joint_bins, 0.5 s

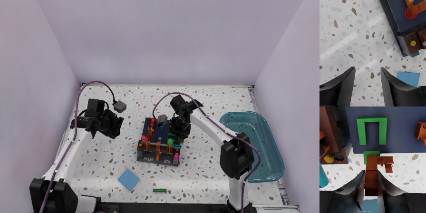R joints 32 117 101 -66 -10 -48, 340 -85 105, 2 23 -97, 99 -15 -2, 18. L joints -7 82 71 -47 14 22, 330 236 178, 48 -31 -82, -54 -84 0, 44. Camera -94 14 996, 56 1 -83, 1 -100 -1

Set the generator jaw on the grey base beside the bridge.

128 128 127 128 127 127 0 128 128 128 128 128 128 134
